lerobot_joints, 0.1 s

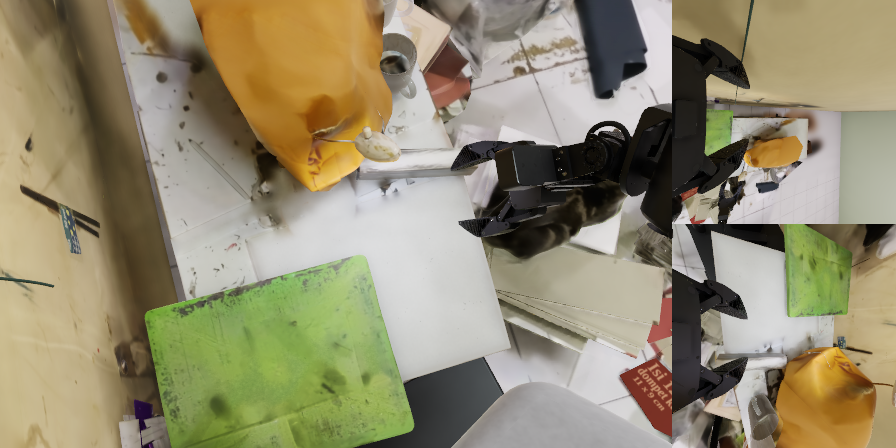R joints -1 -70 27 -116 -20 23 34, 389 -249 95, 32 50 -80, 93 -32 17, 73. L joints -1 161 17 -80 171 67 12, 485 228 660, 57 -9 -82, -16 -99 0, 92. Camera 212 38 1029, 23 -11 -97, -45 -89 0
{"right_j1.pos": -1.2, "right_j2.pos": -70.0, "right_j3.pos": 27.2, "right_j4.pos": -115.8, "right_j5.pos": -19.8, "right_j6.pos": 23.5, "right_j7.pos": 34.1, "right_grip.pos": 79, "left_j1.pos": -1.1, "left_j2.pos": 160.7, "left_j3.pos": 17.0, "left_j4.pos": -79.5, "left_j5.pos": 170.9, "left_j6.pos": 66.6, "left_j7.pos": 12.3, "left_grip.pos": 100}

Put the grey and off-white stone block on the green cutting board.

{"right_j1.pos": -9.0, "right_j2.pos": -65.6, "right_j3.pos": 28.7, "right_j4.pos": -110.8, "right_j5.pos": -18.8, "right_j6.pos": 28.1, "right_j7.pos": 40.9, "right_grip.pos": 82, "left_j1.pos": -1.1, "left_j2.pos": 160.7, "left_j3.pos": 17.0, "left_j4.pos": -79.5, "left_j5.pos": 170.9, "left_j6.pos": 66.6, "left_j7.pos": 12.3, "left_grip.pos": 100}
